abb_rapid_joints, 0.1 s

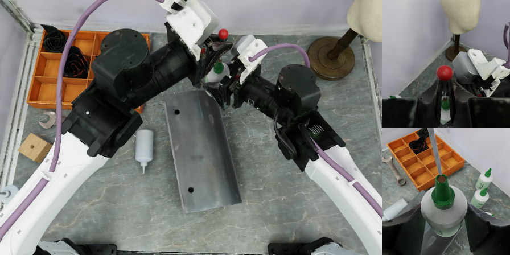R joints 23 86 68 6 -25 -6, 407 -51 297, 63 75 -19, 76 -65 0, 50. L joints -37 98 104 -7 17 2, 400 -54 435, 58 -81 -3, -82 -58 -2, 9. Camera 116 2 866, 29 0 -96, -1 -100 0
T_ROB_R: MoveAbsJ [23.2,85.8,68.4,5.6,-25.0,-5.7], vmax, fine, tool0;
T_ROB_R: g_MoveTo 49.8;
T_ROB_L: MoveAbsJ [-37.2,98.3,103.8,-7.5,17.1,2.3], vmax, fine, tool0;
T_ROB_L: g_MoveTo 8.7;

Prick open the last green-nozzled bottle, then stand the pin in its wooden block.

T_ROB_R: g_MoveTo 7.9;
T_ROB_L: MoveAbsJ [-37.2,98.2,102.7,-7.3,17.1,2.1], vmax, fine, tool0;
T_ROB_L: g_MoveTo 0.0;
